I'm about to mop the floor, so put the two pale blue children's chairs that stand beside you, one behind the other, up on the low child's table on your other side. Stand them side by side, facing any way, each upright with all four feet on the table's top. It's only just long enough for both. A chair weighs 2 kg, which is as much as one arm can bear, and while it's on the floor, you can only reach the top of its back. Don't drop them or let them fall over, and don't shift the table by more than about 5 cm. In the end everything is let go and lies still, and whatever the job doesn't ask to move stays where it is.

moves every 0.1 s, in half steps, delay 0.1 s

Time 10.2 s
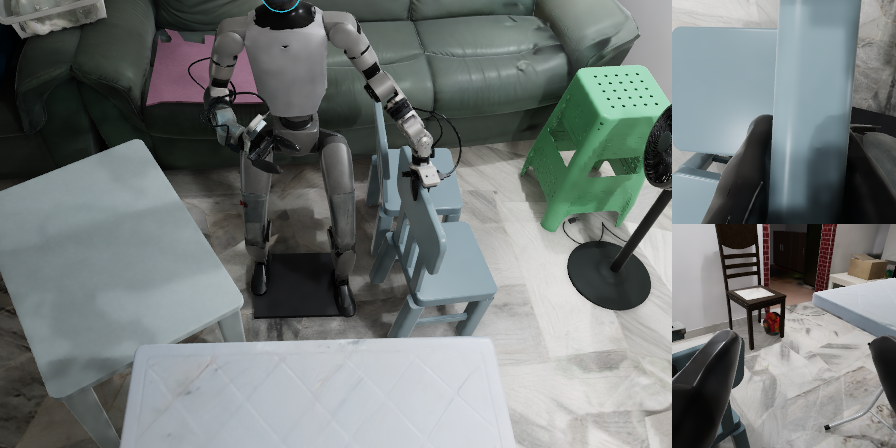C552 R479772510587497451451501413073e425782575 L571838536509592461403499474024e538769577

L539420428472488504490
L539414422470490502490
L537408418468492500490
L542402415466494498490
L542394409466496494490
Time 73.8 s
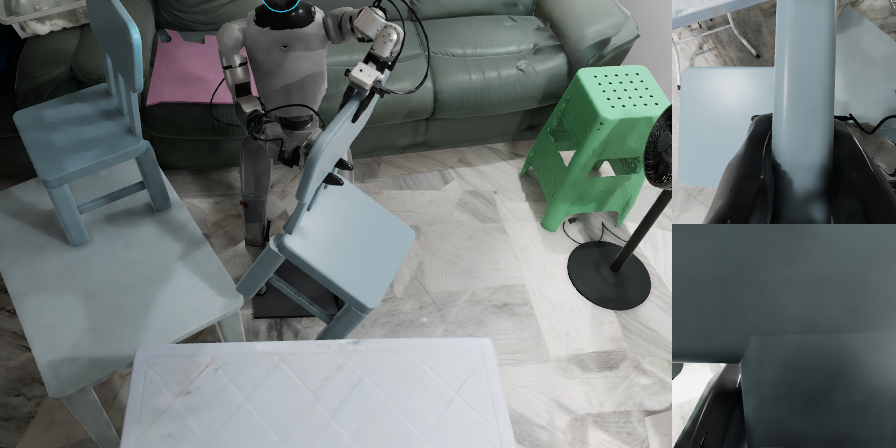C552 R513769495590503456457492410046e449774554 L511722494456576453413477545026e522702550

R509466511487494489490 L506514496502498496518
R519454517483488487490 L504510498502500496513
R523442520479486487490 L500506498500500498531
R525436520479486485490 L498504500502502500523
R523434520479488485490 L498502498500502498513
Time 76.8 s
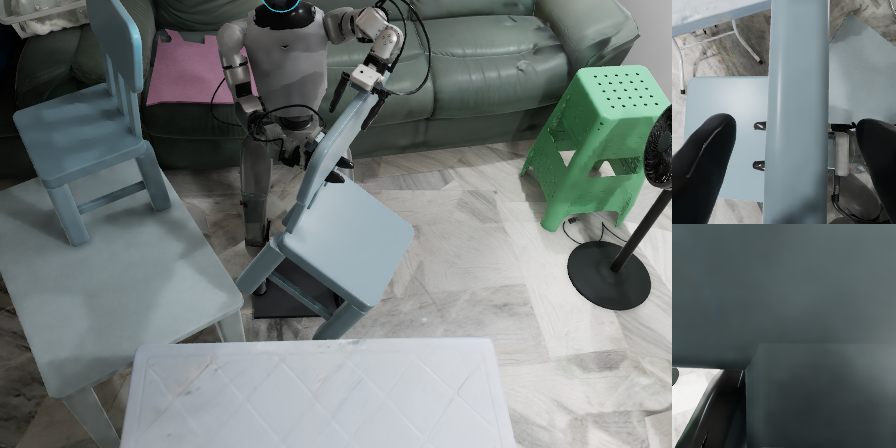C552 R514767496590497457457490410046e449774555 L511721492457574449412479543068e523702550

L479460479477500517500
L479456477475500516500
L482456473473498514500
R489498489502502498490 L488452467469494516500
R475494480502506498490 L496444464465492518500
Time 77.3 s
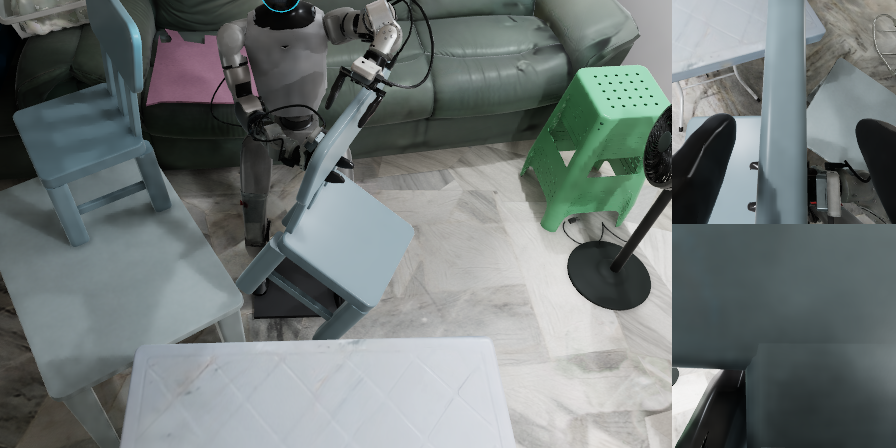C552 R514767496590497457457490410046e449774555 L509714486453560435412478543068e525703551

R460490469504510496490 L513442459463488516500
R452484461504514496490 L533444454465482514500
R466484472502510496490 L526462468475486508500
R469478476500508494490 L542484475484484505500
R467472476500510494490 L553500481486484501500
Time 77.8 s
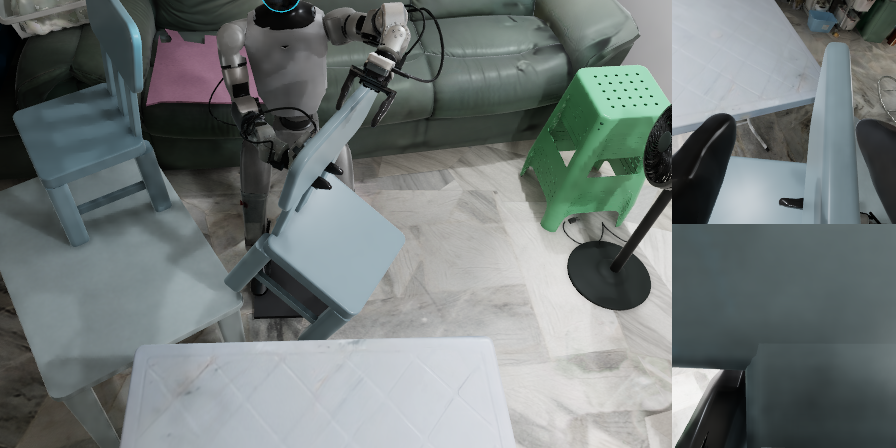C552 R507767490587498450450492414046e447774554 L515707478458541419409479536068e529705551

R464470474500510494490 L557502482486482501500
R452464467500516494490 L553510491486486499500
R442458464500520494490 L548520499490488497500
R448460469502520494490 L540516503490490497500
R444454470500522494490 L530518506492492497500
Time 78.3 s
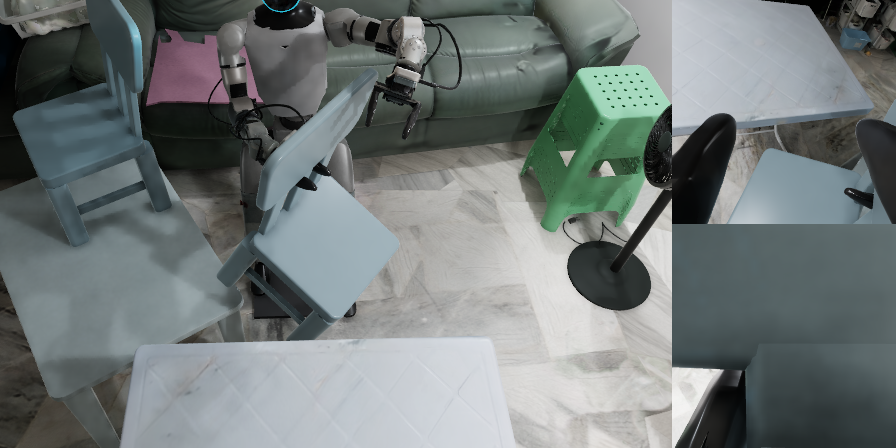C552 R498762485581496441441495419046e445774553 L531714476473538412404482522068e537712553

R442448470500524494490 L533526510492492499500
R448454475498520496490 L529520510494494500500
R442450472498524496490 L525518512492496499500
R436448474496526496490 L529524512494494500500
R443452478498524496490 L531524514494494500500
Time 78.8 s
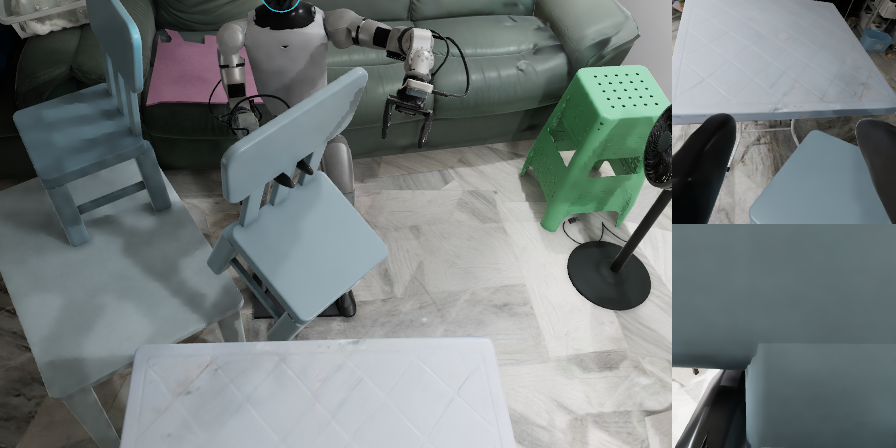C552 R487754479569494428428499431046e444773552 L541724478481540410402484513068e544720558

R437452478496526496490 L525520512492496499500
R433450476496530498490 L531526514492494499500
R445458480496524500490 L527518512494494500500
R437458480494528500490 L521508509492496501500
R429458481494532502490 L524510508492496501500
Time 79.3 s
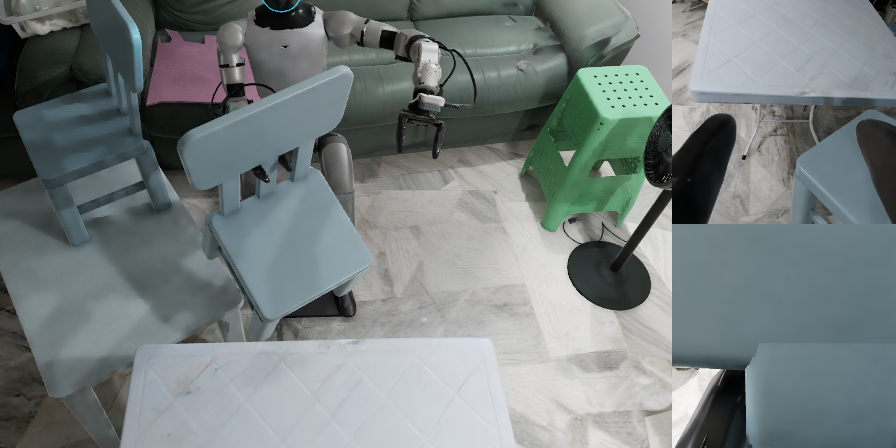C552 R475746475553492416415503447046e443772551 L550735481488542410401486507068e550725564

R447466487494524502490 L520506507494496500500
R441468486494528504490 L504486500492500501500
R435468488492532503490 L494478498492502501500
R427468489492536503490 L498480500492500501500
R418468491492540505490 L496480500492502501500
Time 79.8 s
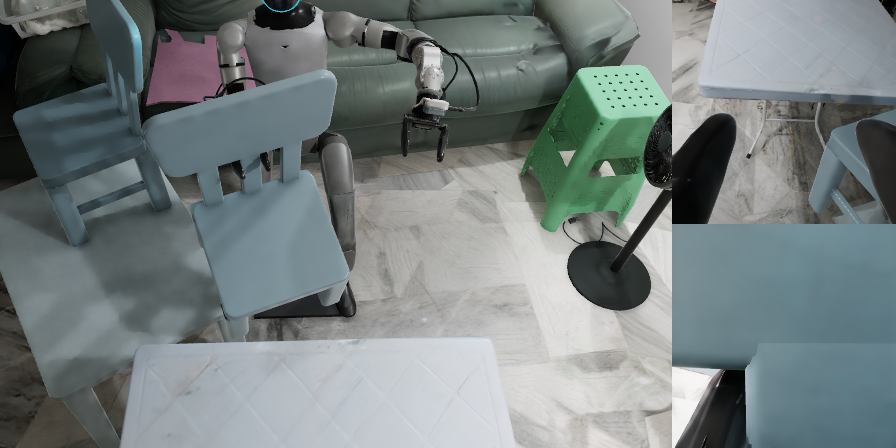C552 R462743472534491406406505466046e443771550 L553738483490542410401487504068e551727566

R414472492491542507490 L496480500494502502500
R414476496491544507490 L498486498
R416480499491542507490 L500492500
R420484503491540509490
R419486507491540511490
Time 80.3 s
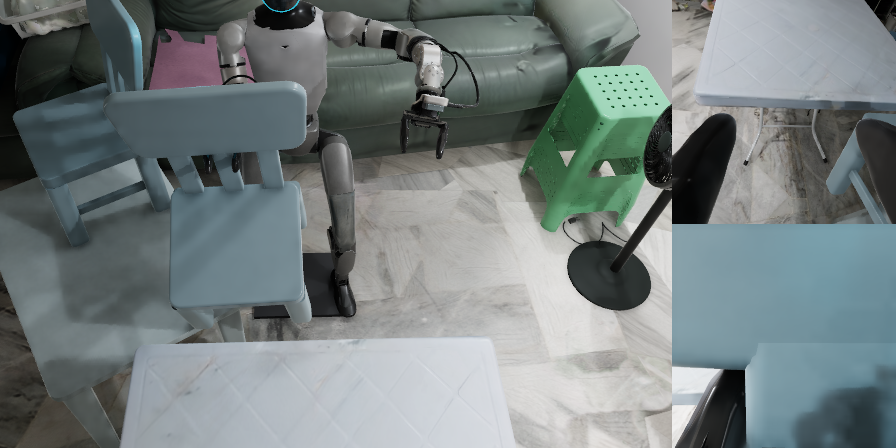C552 R444741471503490401400505496046e444772551 L552736482489539408401486506068e551727566

R417484509491540511490
R413478514489542513490
R411472518485542513490
R409466520483542515490
R410460522483542517490
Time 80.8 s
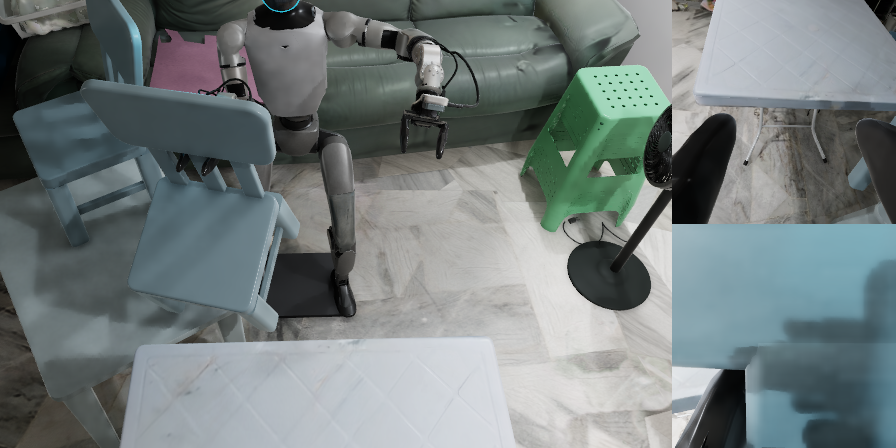C552 R427745474474494404403504526046e444773552 L552736482489539409401486506068e551727566

R441450516481528519490
R439442518479528521490
R433440520477528521490
R445440516477524521490
R434436522474530524490
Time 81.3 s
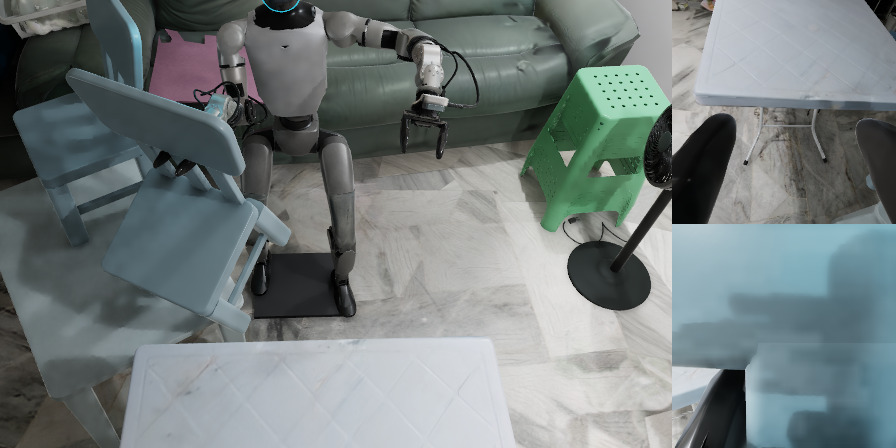C552 R413748477455497411411503545046e443773552 L552736482489539409401486506068e551727566

R424432527474534526490
R436432522476526527490
R430430526476530527490
R426428527474532528490
R447426519474522528490
